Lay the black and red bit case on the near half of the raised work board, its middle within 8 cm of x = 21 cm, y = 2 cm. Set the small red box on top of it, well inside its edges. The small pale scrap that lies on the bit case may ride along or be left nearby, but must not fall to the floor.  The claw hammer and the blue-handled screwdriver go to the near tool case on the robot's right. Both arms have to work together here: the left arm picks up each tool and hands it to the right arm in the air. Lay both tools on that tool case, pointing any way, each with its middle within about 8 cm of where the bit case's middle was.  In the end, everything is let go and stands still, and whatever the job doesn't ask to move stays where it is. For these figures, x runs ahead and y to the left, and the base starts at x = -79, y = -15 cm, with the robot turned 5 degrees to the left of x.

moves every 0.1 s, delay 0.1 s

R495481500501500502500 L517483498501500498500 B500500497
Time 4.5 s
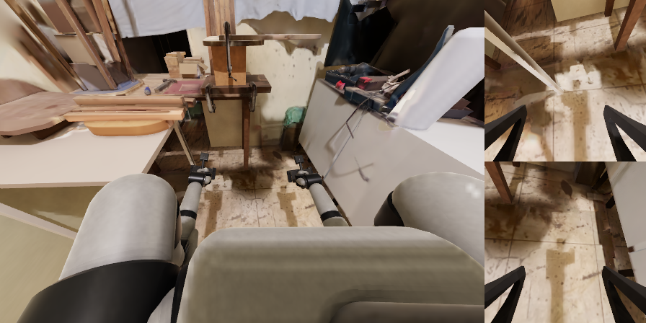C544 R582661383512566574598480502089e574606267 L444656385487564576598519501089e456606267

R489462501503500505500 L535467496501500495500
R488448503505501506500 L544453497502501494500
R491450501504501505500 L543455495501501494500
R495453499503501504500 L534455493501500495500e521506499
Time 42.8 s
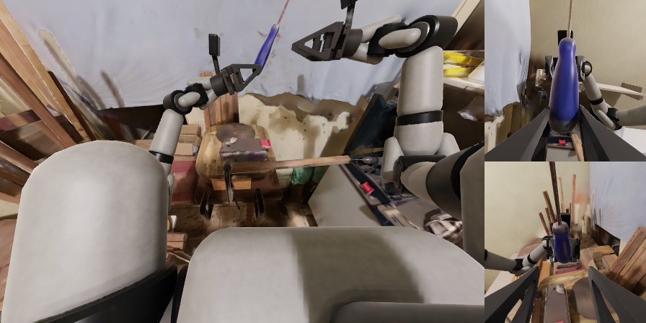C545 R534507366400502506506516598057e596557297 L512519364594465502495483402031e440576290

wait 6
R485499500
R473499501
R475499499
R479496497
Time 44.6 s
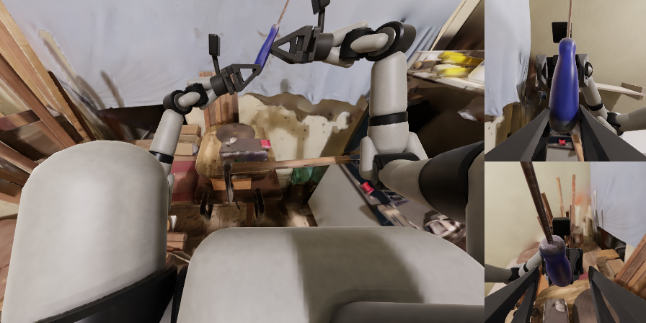C545 R518509367400500506506519598057e587559302 L512519364594465502495483402031e440576290

R490497498
R494497498502499499460
R497497498502499499460
R499497499502500499460
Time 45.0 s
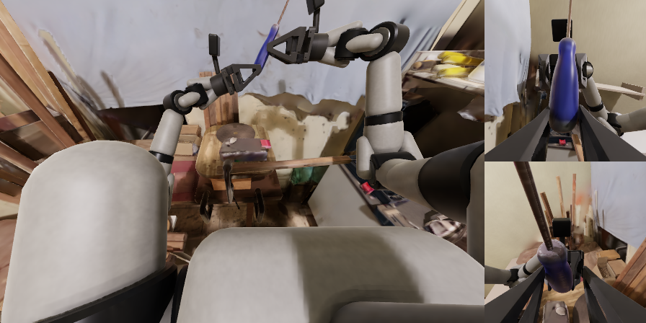C545 R515509366400500504504519598028e586559303 L512519365594465503496483402031e440576290

R500497500501501499473 L501498498
R500497500501501500474 L501499498
R500498501501501500474 L501499498
R501498501 L501499498
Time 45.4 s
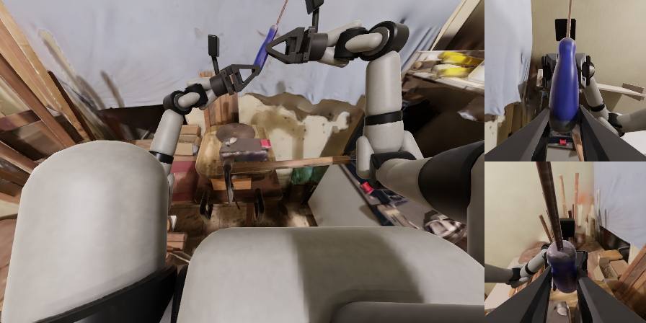C545 R515509366400500504504519598028e586559303 L512519365594465503496483402031e440576290

L501499498
L501499499
L501499499
L501499499
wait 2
L501499499
L501499499
hold
L501499499500501500535
L501499499500501500535
L501499499500500500531
R498499497 L500500501499500500510
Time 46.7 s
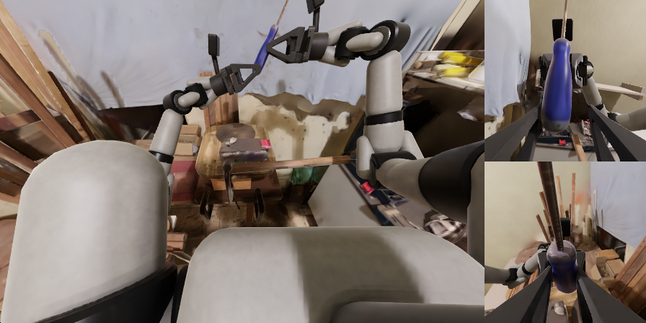C545 R516509367400501506506518598028e586559303 L512519364594465501495483401059e440576290

R498499497
R499499498 L500501502
hold
R509511499499502494490 L489507502498497502500
R519523499497504488490 L478515504496495504500
R521524500497505488490 L475516505496495505500
